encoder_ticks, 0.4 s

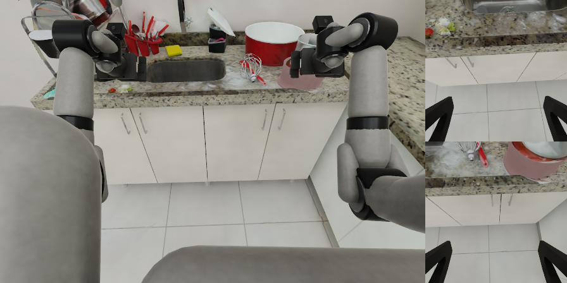R joints -23 2 7 -114 28 89 20, 644 -198 231, 73 1 -68, 1 -100 0, 86. L joints -25 23 14 -108 29 83 -2, 644 324 222, 72 -1 -69, -1 -100 0, 89. Torso joints 688. Base. Camera 65 59 532, 70 3 -72, 2 -100 -2
1784,2067,2131,745,2371,3065,2272,86,1766,2312,2205,814,2375,2995,2021,89,688,0,0,2048

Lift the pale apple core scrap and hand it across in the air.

1787,2069,2131,750,2371,3065,2272,86,1766,2313,2205,815,2375,2995,2020,89,688,0,0,2048
